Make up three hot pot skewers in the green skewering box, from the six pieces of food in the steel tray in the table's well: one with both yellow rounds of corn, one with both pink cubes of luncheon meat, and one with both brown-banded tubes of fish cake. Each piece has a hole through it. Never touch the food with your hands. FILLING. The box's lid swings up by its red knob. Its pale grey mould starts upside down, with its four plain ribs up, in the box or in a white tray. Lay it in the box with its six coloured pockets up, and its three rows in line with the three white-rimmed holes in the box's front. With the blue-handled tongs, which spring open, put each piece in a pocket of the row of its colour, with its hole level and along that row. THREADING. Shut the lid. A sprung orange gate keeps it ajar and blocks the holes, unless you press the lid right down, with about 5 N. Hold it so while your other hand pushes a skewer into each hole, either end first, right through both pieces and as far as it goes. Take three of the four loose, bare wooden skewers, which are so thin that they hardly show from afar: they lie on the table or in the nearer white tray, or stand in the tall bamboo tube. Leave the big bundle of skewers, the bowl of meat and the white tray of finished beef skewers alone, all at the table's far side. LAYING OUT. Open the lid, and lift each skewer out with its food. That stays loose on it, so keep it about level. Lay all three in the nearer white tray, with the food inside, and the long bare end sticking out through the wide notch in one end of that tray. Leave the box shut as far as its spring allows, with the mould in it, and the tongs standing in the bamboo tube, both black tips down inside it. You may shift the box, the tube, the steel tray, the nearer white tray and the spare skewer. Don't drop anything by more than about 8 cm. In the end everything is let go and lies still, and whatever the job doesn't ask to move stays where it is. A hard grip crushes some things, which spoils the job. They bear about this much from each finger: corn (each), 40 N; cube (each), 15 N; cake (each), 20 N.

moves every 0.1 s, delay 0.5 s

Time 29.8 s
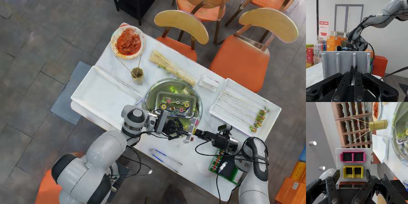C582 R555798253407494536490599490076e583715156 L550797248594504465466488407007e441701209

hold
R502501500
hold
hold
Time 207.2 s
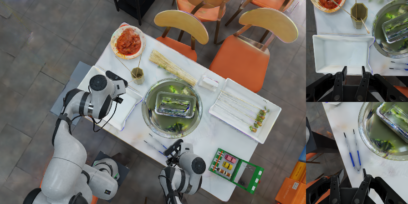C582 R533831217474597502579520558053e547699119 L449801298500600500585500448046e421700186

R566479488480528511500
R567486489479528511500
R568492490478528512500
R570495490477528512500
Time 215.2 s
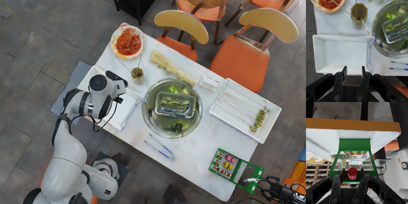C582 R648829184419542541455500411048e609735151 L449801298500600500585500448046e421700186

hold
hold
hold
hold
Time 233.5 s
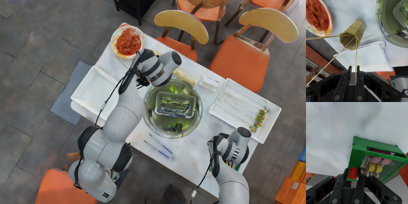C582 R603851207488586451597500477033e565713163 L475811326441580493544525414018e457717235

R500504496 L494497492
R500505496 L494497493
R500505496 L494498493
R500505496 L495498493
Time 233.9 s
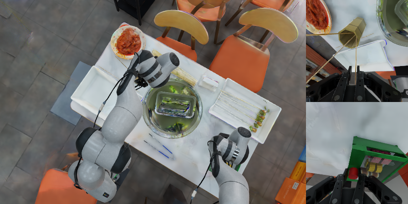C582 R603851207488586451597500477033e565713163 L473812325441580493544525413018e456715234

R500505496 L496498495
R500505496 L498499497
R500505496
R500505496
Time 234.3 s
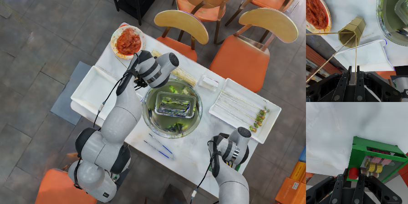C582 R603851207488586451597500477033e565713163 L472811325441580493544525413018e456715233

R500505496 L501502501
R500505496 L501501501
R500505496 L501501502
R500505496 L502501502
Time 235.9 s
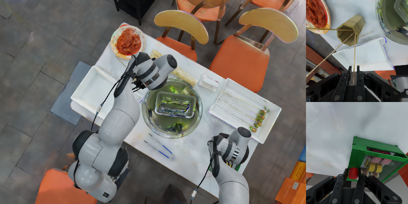C582 R603851207488586451597500477033e565713163 L471811323441581493544525414018e454713231

R500507496 L500499498499500500482
R500507496 L499499498499500500482
R500507496 L499499498499500500483
R500508496
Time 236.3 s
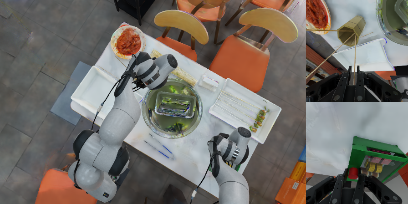C582 R603851207488586451597500477033e565713163 L471811324442581494544525414018e454713232

R500508496
R500508496
R500508496
R500508496
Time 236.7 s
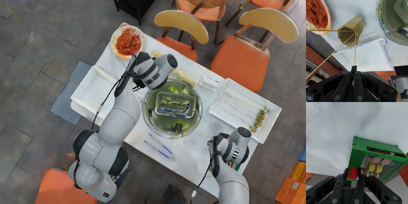C582 R603851207488586451597500477033e565713163 L471811324442581494544525414003e454713232

R500508496
R500509496
R500509496 L499492497
R500509496 L498484495
R500509496 L496471491
R500509496 L495460488
R500509496 L494452486
R500510496 L494449485
R500510496 L494449484
R500510496 L495450484
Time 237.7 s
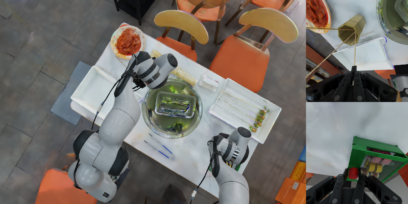C582 R603851207488586451597500477033e565713163 L471809323441580493544525414003e454713231

R500510496 L495452484
R500510496 L495453485
R500510496 L495454486
R500510496 L495454487
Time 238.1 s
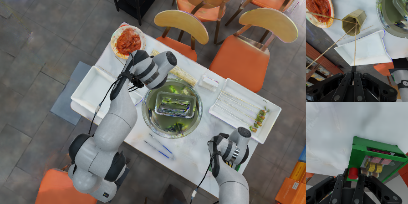C582 R603851207488586451597500477033e565713163 L468796320441580492545524414003e451710227

R500511496 L496460489
R500511496 L496466491
R500511496 L498478495
R500511496 L499489498
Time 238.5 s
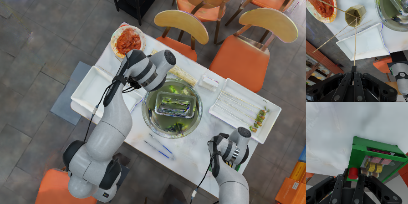C582 R603851207488586451597500477033e565713163 L466782316441580492545524414003e448706222

R500511496 L500496500
R500511496
R500511496
R500511496
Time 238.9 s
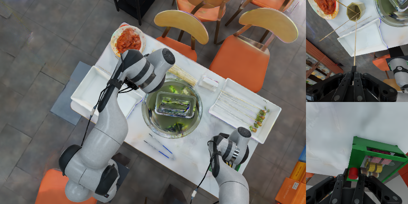C582 R603851207488586451597500477033e565713163 L464770313442581491545523414003e445705218

R500512496
R500512496
R500512496
R500512496
R500512496
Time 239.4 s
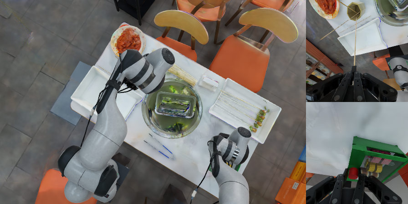C582 R603851207488586451597500477033e565713163 L464768312442581492545523414003e445704217

R500512496
R500512496 L508505496499503496498
R500512496 L515509492498506492498
R500512496 L530520482496510485498
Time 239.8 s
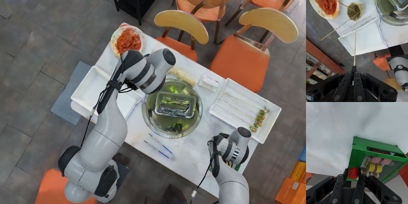C582 R603851207488586451597500477033e565713163 L465768312441581492544524413003e445704217

R500512496 L542528472494512478498
R500512496 L549537464492514474498
R500513496 L550543458491515473498
R500513496 L548547455491515474498
R500513496 L546550453491514474498
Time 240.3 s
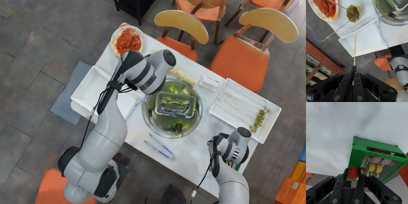C582 R603851207488586451597500477033e565713163 L467769312443582494541522411003e445704216

R500513496 L544551451492513475498
R500513496 L543550450492512475498
R500513496 L540549448492512476498
R500513496 L539548446492512476498
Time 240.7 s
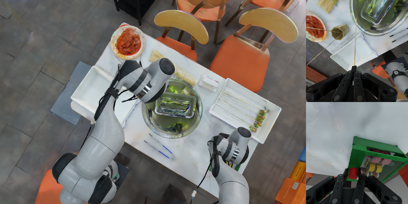C582 R603851207488586451597500477033e565713163 L481779304463593495530506405003e441702210

R500513496 L537547445493512477498
R500513496 L535546445493511477498
R500513496 L532545444493510477498
R500513496 L530545445492510477498
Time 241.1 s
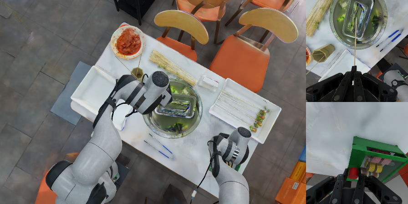C582 R603851207488586451597500477033e565713163 L496797289487599490511491401003e436700203

R500513496 L527545445493510477498
R500513496 L525545446493510478498
R500513496 L522546448493509479498
R500513496 L520548450493508480498
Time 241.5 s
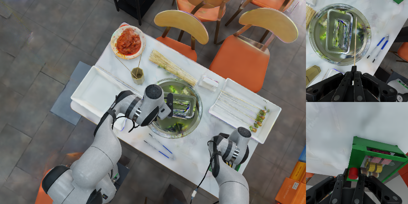C582 R603851207488586451597500477033e565713163 L506811275504598483495483402003e434699199

R500513496 L517552454493508481498
R500513496 L516558457493508482498
R500513496 L517557464494506485498
R500513496 L519555471495504488498
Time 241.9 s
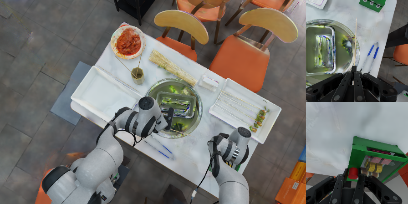C582 R603851207488586451597500477033e565713163 L514826257523594473477479405003e434699198

R500513496 L525547480497501493498
R500513496 L531540486498500496498
R500513496 L536530491
R500513496 L539524495499497499498
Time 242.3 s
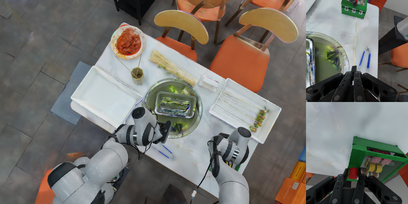C582 R603851207488586451597500477033e565713163 L519840240538585463461479411003e438700201

R500513496 L536517497499496499498
R500512496 L532513499499496499498
R500512496 L524508502499496499498
R500512496 L517506504499496499498
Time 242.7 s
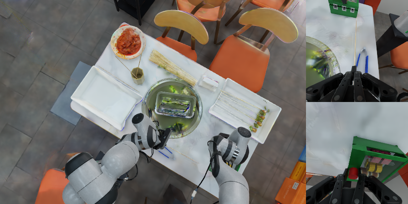C582 R603851207488586451597500477033e565713163 L522854231542581458454479414003e450703208

R500512496 L513504506499495499498
R500512496 L511503506499495499498
R500512496 L511503506499495499498
R500512496 L511503506499495499498
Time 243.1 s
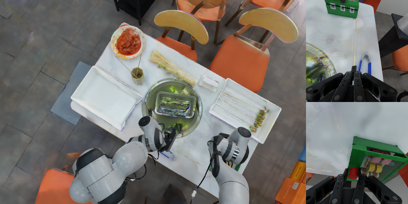C582 R603851207488586451597500477033e565713163 L530858227541581458453479414003e457706211

R500512496 L509504505500496500498
R500512496 L506504503
R500512496 L503503502
R500512496
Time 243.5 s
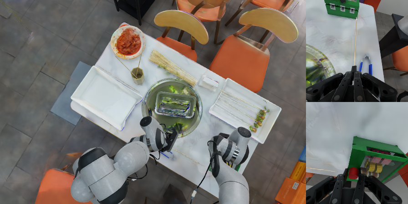C582 R603851207488586451597500477033e565713163 L531858227542580458453479414003e458706211

R500512496
R500511496
R500511496 L499498499
R500511496 L499498499
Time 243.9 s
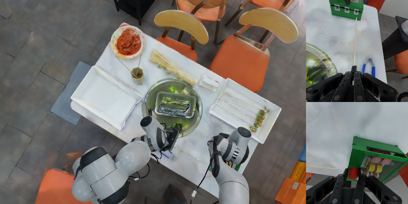C582 R603851207488586451597500477033e565713163 L533859229544580459456479413003e459707212

R500511496 L499498499
R500511496 L499498499
R500511496 L499498499
R500511496 L499498499
R500511496 L499498499
R500511496 L499498499
R500510496 L499498500
R500510496 L499498500
R500510496 L499498500
R500510496 L499498500
R500510496 L499498500
R500510496 L499499499
R500510496 L498499499
R500510496 L498500499
R500510496
R500509496
R500509496
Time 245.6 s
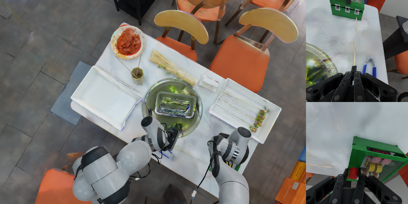C582 R603851207488586451597500477033e565713163 L534859229544580459456479412003e460707212

R500509496
R500509496
R500509496 L506499498
R500509496 L511499496
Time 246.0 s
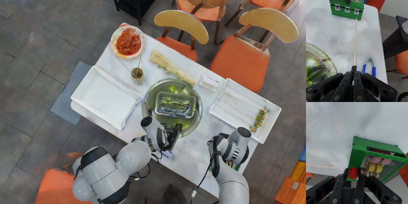C582 R603851207488586451597500477033e565713163 L533859229543580459457479412003e460707212

R500509496 L511499496
R500509496 L514499495
R500509496 L515500496
R500508496 L516500497
R500508496 L514501498
R500508496 L514502498
R500508496 L514503498
R500508496 L515503498
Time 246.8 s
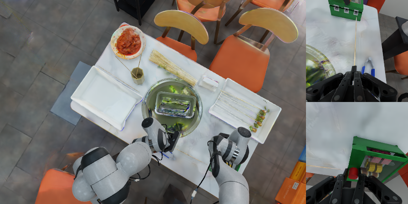C582 R603851207488586451597500477033e565713163 L535859227543580459457479412003e460707211

R500508496 L514504498
R500508496 L512505499
R500508496 L510506501
R500508496 L508506502
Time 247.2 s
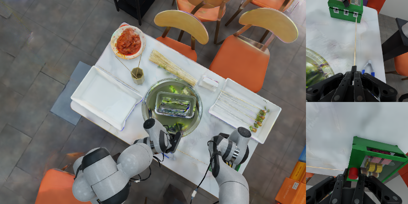C582 R603851207488586451597500477033e565713163 L537858226543580459457479412003e460707211

R500507496 L508506502
R500507496 L508506502
R500507496 L507506502
R500507496 L507507502
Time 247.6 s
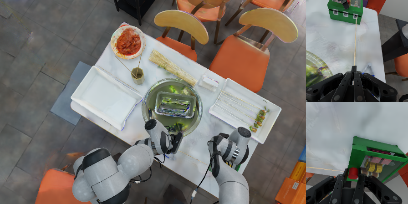C582 R603851207488586451597500477033e565713163 L539857225544580459457479412003e460707210

R500507496 L505507501
R500507496 L503506501
R500507496 L501504501
R500507496
R500507496
R500507496 L499498500
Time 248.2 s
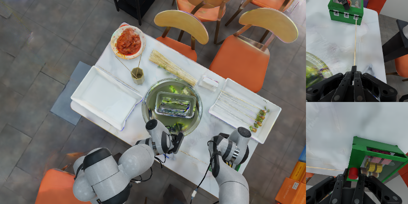C582 R603851207488586451597500477033e565713163 L540858225544580459457479412003e461708210

R500507496 L499498500
R500506496 L499498500
R500506496 L499498500
R500506496 L499498500
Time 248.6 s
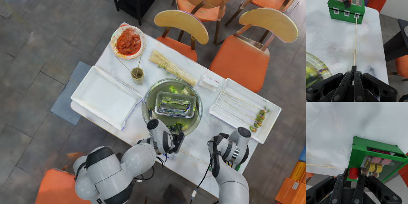C582 R603851207488586451597500477033e565713163 L541859225543580459457479412003e463709212

R500506496 L499498500
R500506496 L499498500
R500506496 L499498500
R500506496 L499498500
R500506496 L499498500
R500506496 L499498499
R500506496 L499498499
R500506496 L499498499
R500506496 L501499498
R500506496 L503500496
R500506496 L503500496
R500506496 L505501496
R500506496 L507502496
R500506496 L507502497
R500506496 L509502497
R500506496 L510502496
